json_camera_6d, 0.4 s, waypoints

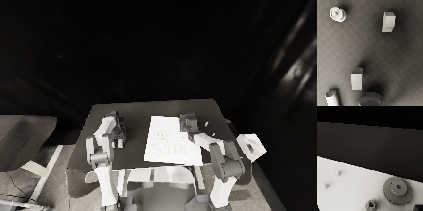R 185 157 963, -16 -27 95, 98 -15 12, 37. L -277 270 918, 1 64 77, 99 -12 9, 51. Camera 865, -2 -70 -72
{"right": {"position": [0.185, 0.157, 0.963], "rotation": [-0.111, -0.952, -0.286, 0.981, -0.150, 0.120], "gripper": 0.037}, "left": {"position": [-0.277, 0.270, 0.918], "rotation": [-0.154, -0.759, 0.632, 0.988, -0.122, 0.095], "gripper": 0.051}}

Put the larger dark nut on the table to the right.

{"right": {"position": [0.181, 0.142, 0.988], "rotation": [-0.111, -0.956, -0.272, 0.981, -0.149, 0.124], "gripper": 0.037}, "left": {"position": [-0.278, 0.249, 0.896], "rotation": [-0.169, -0.762, 0.625, 0.986, -0.129, 0.108], "gripper": 0.051}}
